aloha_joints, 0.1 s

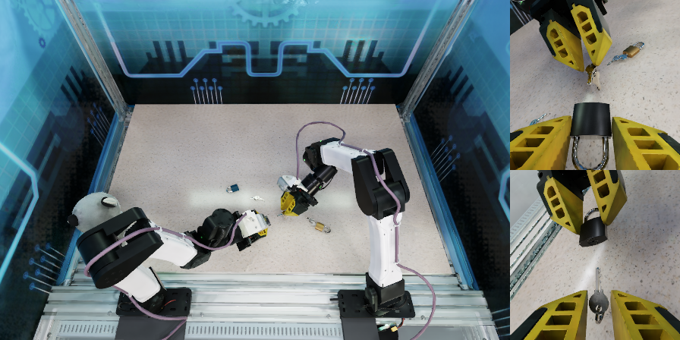R joints 20 124 83 -72 -53 -100, 258 -68 73, -50 67 -54, 86 43 -27, 16. L joints -52 89 16 47 6 18, 212 10 76, 48 -77 -43, -88 -41 -24, 32. Camera -166 19 938, 55 1 -83, 1 -100 -1
[-0.899, 1.546, 0.286, 0.824, 0.103, 0.306, 0.34, 0.345, 2.164, 1.457, -1.261, -0.929, -1.737, 0.17]

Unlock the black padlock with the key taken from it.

[-0.883, 1.525, 0.304, 0.752, 0.137, 0.157, 0.27, 0.382, 2.023, 1.306, -1.023, -0.908, -1.728, 0.10]
